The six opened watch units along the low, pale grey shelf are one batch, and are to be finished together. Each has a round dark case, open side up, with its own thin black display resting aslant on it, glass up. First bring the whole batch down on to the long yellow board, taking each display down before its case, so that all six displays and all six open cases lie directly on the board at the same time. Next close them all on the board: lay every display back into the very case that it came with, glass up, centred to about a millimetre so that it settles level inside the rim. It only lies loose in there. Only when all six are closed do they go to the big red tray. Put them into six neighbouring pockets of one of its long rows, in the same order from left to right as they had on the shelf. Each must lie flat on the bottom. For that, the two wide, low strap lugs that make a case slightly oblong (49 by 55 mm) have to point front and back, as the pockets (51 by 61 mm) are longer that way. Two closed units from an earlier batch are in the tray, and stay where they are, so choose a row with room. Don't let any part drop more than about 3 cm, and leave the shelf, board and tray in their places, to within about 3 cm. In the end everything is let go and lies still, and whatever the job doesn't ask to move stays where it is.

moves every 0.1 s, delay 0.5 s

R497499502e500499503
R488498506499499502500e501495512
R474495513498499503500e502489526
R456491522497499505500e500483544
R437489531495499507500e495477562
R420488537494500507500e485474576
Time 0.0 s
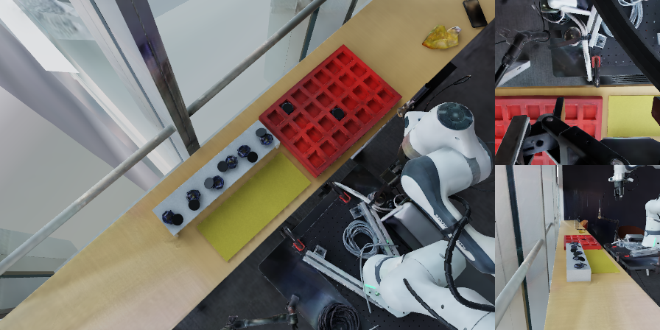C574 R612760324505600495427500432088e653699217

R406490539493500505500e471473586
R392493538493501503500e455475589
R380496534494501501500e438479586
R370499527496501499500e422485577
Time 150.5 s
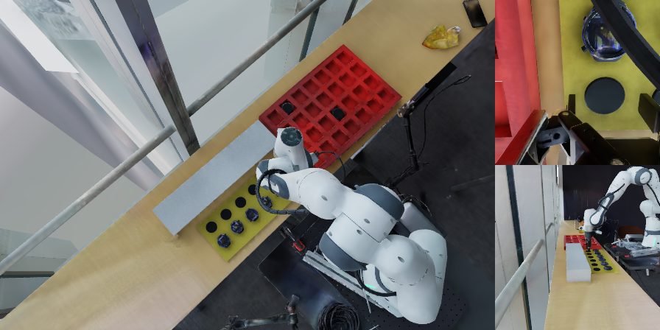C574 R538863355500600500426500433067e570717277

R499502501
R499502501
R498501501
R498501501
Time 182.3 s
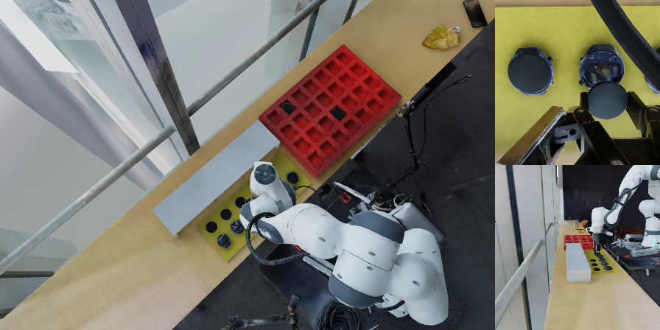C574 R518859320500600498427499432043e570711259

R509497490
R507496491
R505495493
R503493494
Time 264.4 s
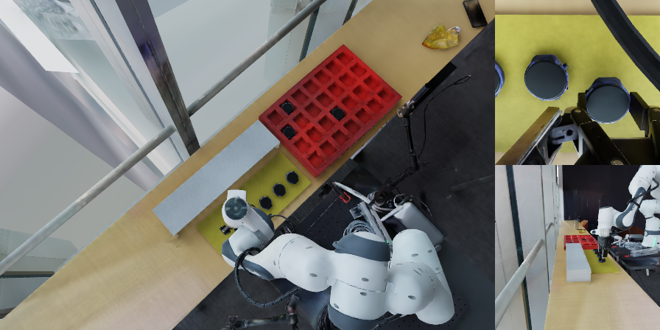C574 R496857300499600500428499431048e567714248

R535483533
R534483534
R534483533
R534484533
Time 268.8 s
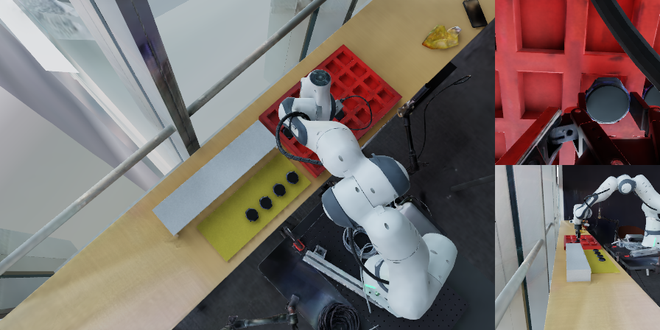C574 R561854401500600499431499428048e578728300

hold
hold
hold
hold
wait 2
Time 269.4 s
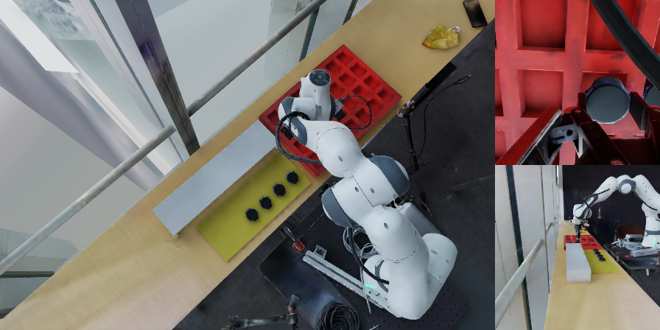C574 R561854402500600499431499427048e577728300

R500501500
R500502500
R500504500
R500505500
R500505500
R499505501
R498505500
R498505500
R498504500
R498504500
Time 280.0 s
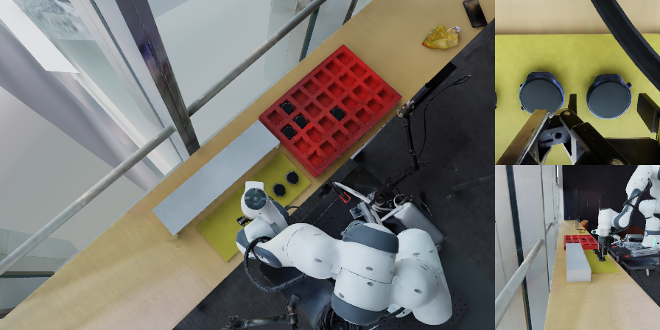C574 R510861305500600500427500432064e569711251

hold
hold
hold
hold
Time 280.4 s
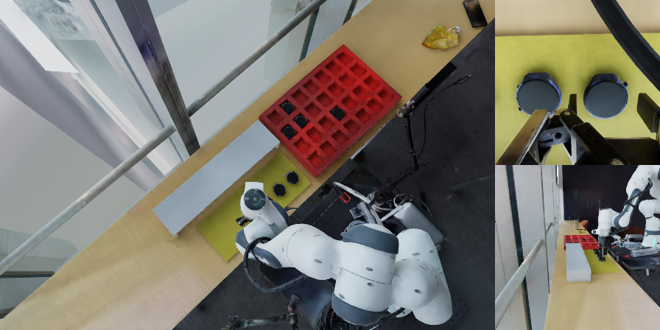C574 R510861304500600500426500433064e569711251

R499501500
R498503500500499500500
R498504501
R498505501
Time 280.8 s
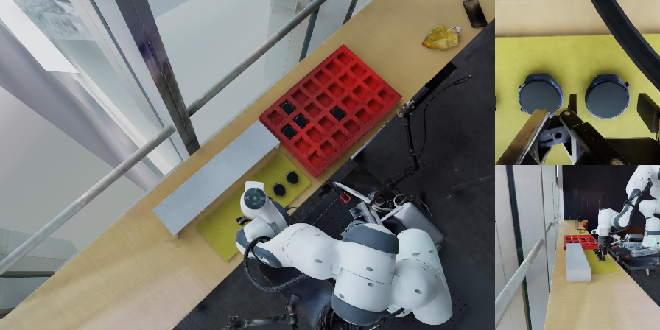C574 R510861305500600500426500433064e569712251

R499506501
R499507501
R499507501
R499506501
R498506500
R498505500
R498505500
R499504501
R499502502500498501460
R500501503501499501460
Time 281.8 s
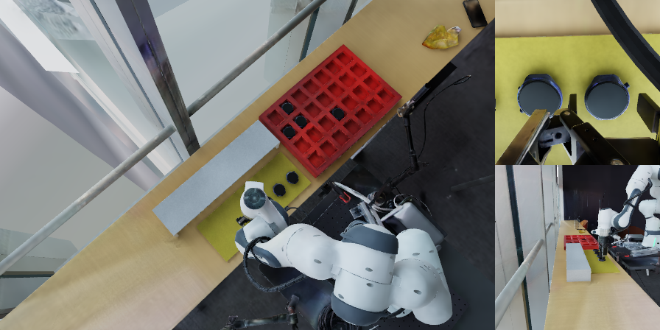C574 R510861304501600500426500433064e568712251

R500499503501499501460
R500499502501500501460
R500499500501500500460
R500499500500500500460
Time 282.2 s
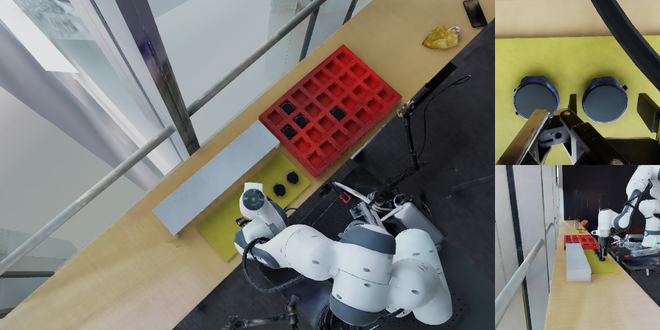C574 R509863304501600499426500432061e568713251

R501499499500500500460
hold
hold
hold
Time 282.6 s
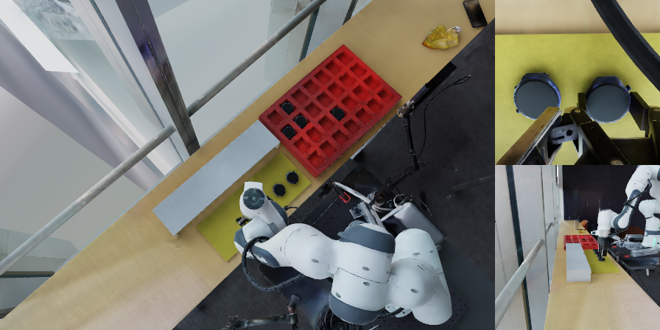C574 R509863305500600500427500432048e568713251

hold
R501494499
R501488499
R506479508
R512470517
R520469528
R527471532
R531475533
R532479534497498499490
R532482535497498499490
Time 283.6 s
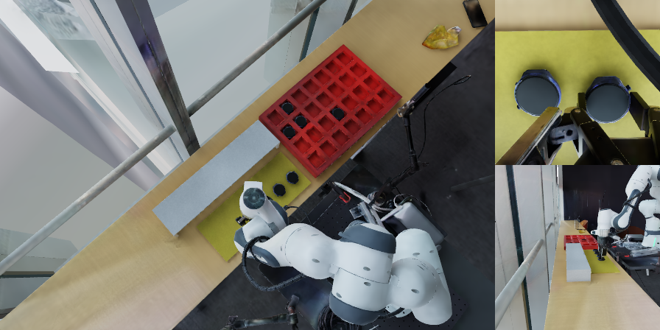C574 R509860307499600501427500432048e569712252

R530483534497498499490
R530484534498498499490
R529484534498498499490
R528484534497497499490
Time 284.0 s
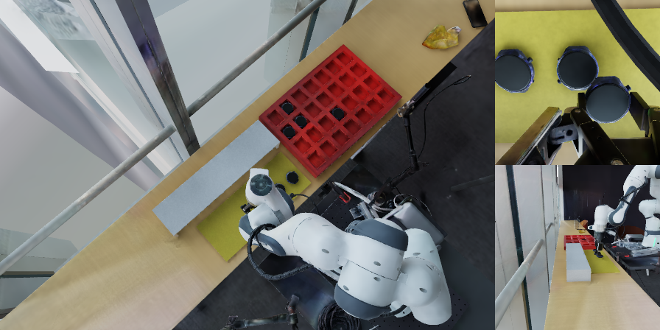C574 R515854319499600502426501433048e572709255

R527484535497497499490
R526483536497498499490
R525482537498498499490
R524483538498498499490
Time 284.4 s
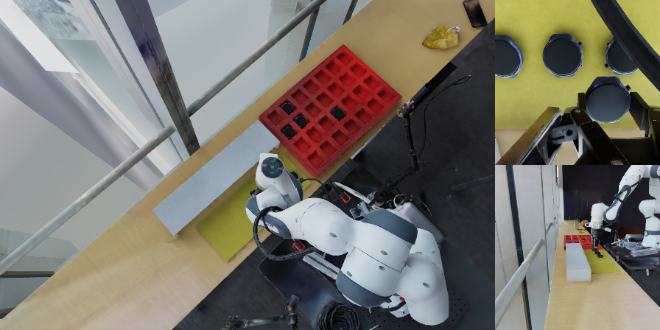C574 R523851331499600502427501432048e575707261

R524483538498498499490
R523484538497498499490
R524485539497498499490
R524486540498498498490
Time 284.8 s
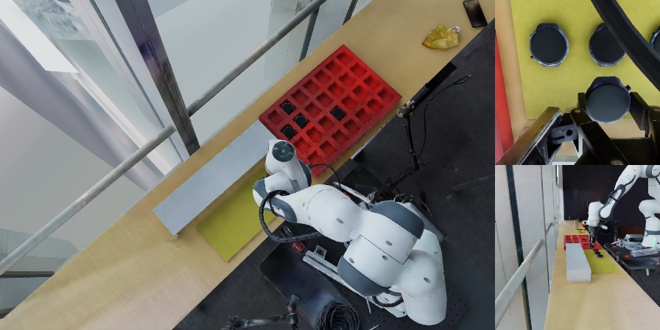C574 R532849343499600502427501431048e577706266

R525487541498497498490
R525491542499497498490
R525495544499498497490
R525499544499498497490
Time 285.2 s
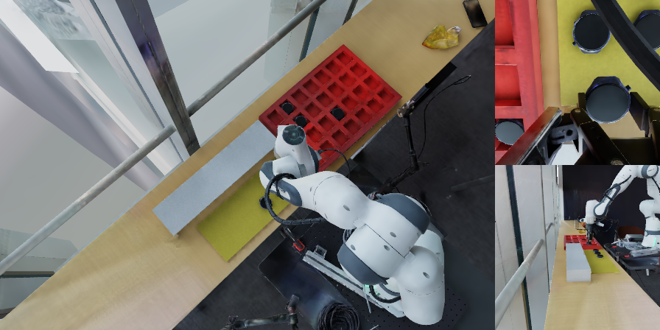C574 R539845355499600501428500431048e579706271

R524503544498498497490
R524506545498498497490
R522508544498498498490
R520509544
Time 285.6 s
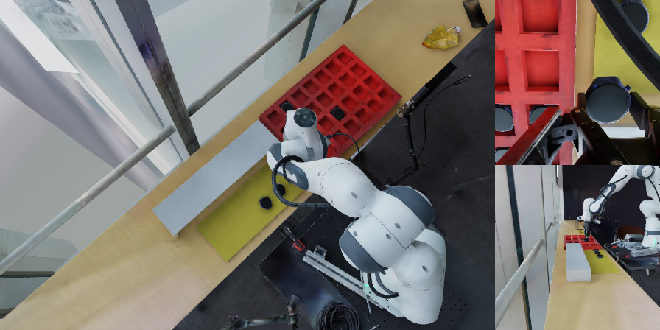C574 R546842367498600501429499430048e581707276

R519510544
R518510544
R518510545498498499490
R518510545
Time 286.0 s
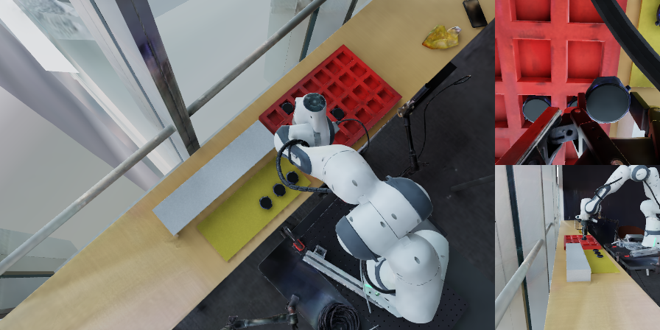C574 R555842379500600502429501429048e580710283

R517511545
R516512543
R514513539
R511513534
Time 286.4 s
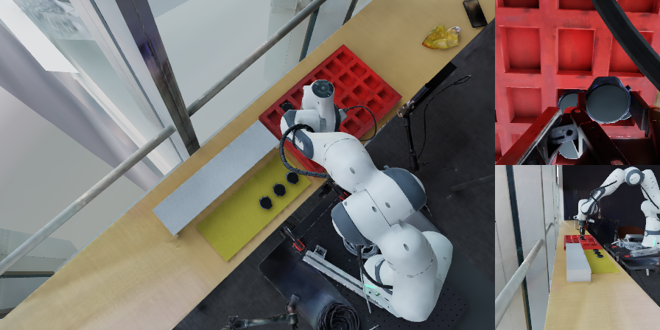C574 R563844392500600502430501429048e580716291

R508511528
R505510523
R500507516
R498508511
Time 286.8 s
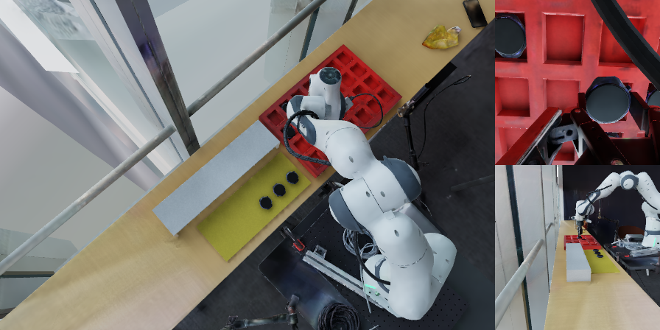C574 R570846404501600502430502428048e581722298

R497509508
R498510506
R499511506
R499510506
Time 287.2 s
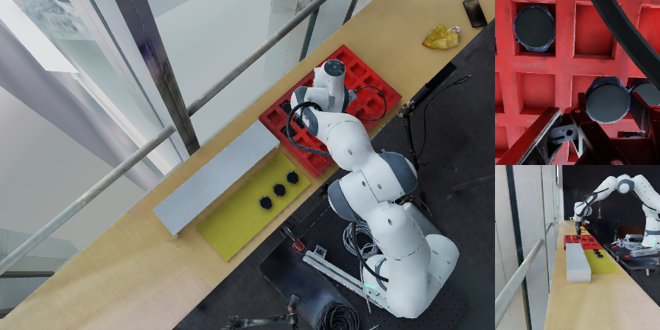C574 R573849411501600502430502428048e582727304

R499510506
R498508505
R498506504
R497504503
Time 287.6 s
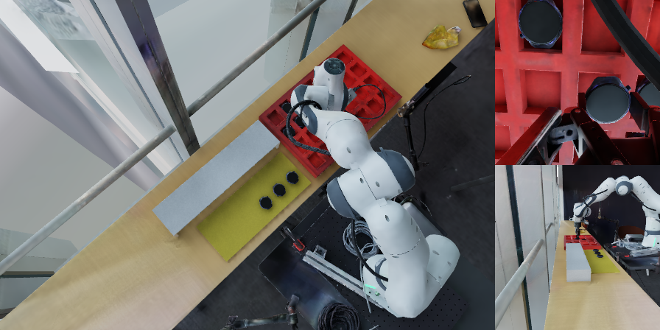C574 R574851412501600501431502428048e582730306

R497502503
R496501502
R496501502
R497501501
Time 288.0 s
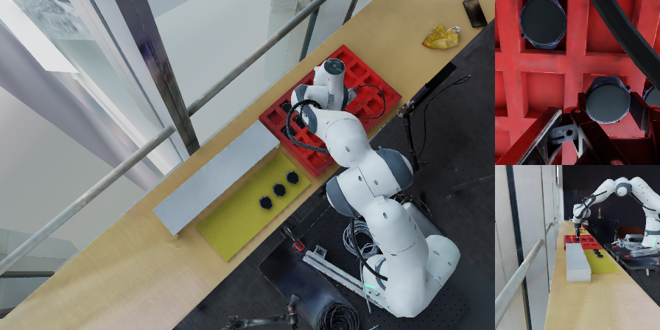C574 R574853413501600501431502428048e582732307

R499501501
hold
hold
hold
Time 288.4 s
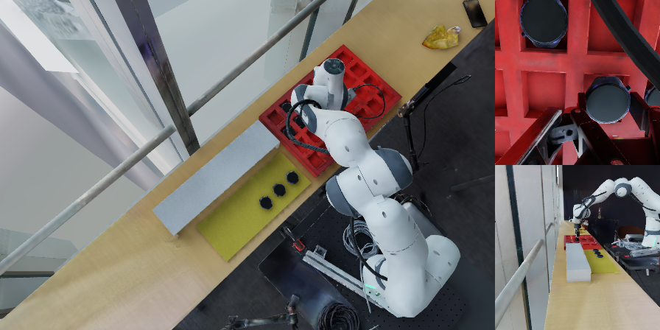C574 R574854414501600501431501428048e582732307

hold
hold
R499501499
R499502499
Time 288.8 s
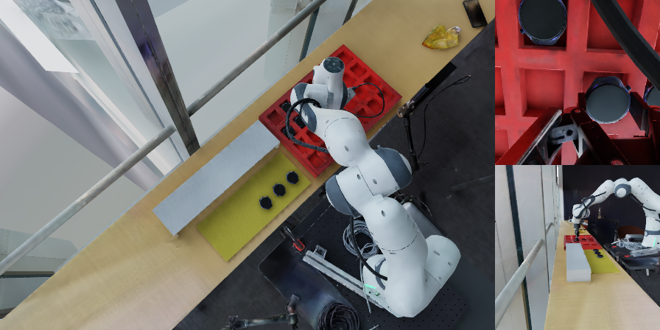C574 R574854414501600500431500428048e582733308

R499503500
R500504500
R500505501
R500505501
R500505501
R501505502
R501505502
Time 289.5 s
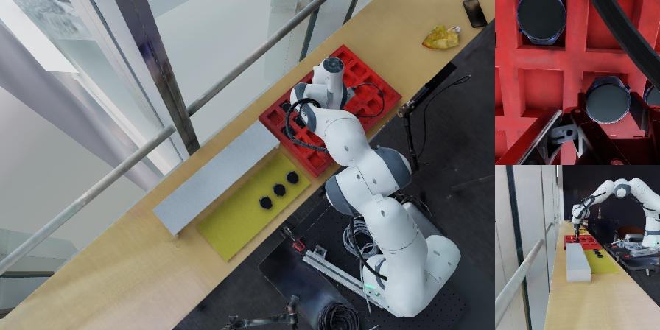C574 R573855414501600499431500428048e582734308

R501504502
R500503502
R500502502
R500502502
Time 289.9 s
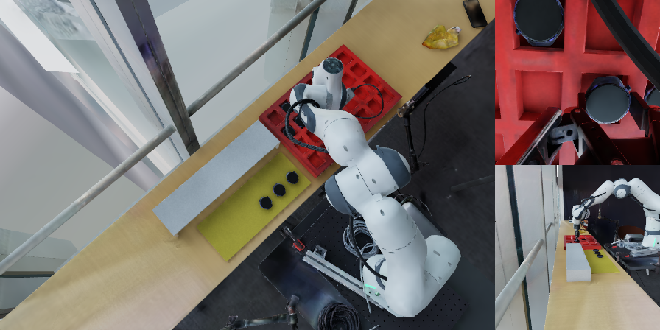C574 R573856414501600499431500428048e582734308

R500501502
R501501502
R501501502
hold
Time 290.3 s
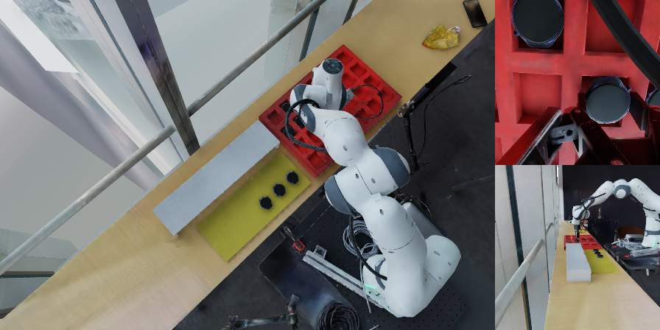C574 R573857413501600499431499428048e582735309

hold
hold
R500500499500499500514
R500500499500499501509
R500500499500500501509
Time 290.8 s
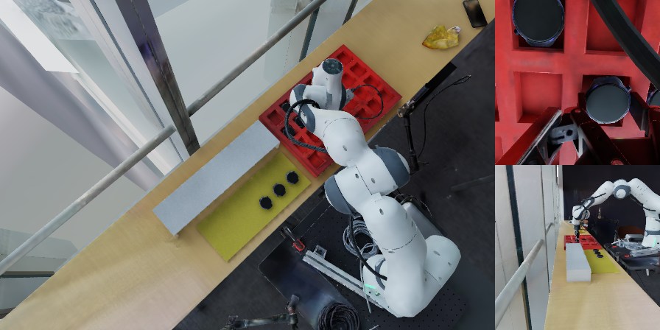C574 R573857414501600499431500428048e582735309

hold
hold
hold
R500499498
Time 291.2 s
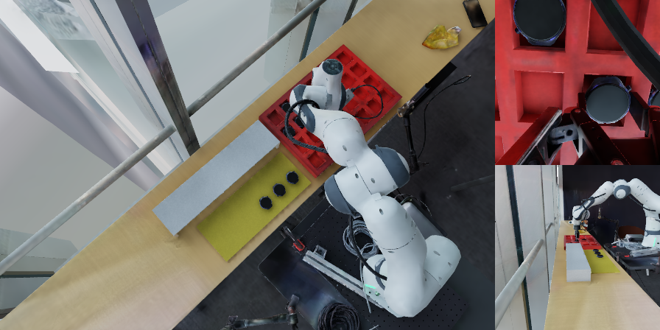C574 R573857414501600500431500427054e582735309

R500499498
R500499498
R500499499
R500498499
R500496499
R500493499
R500492499500500500467
R500492499500500500467
R501494498500500499470
R502497498499500499480
R502501498499500499489
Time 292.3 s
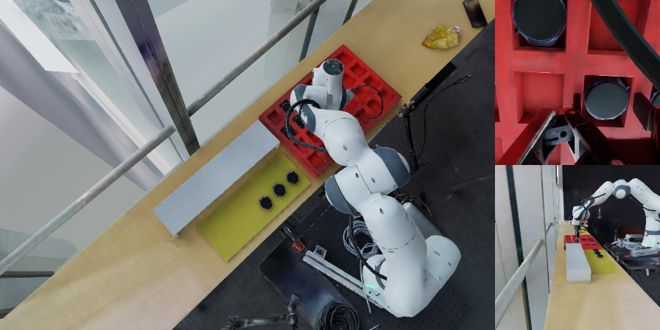C574 R573858414500600500431500427057e582735309

R502504498
R502505498
R501505499
R500505500
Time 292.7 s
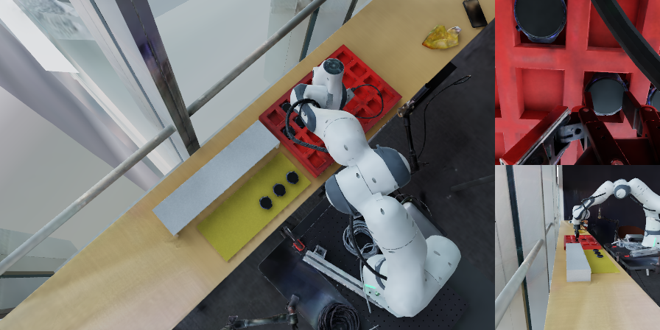C574 R573856415499600500431500427027e582735309

R500504501
R500504501
R501503501
R501503501
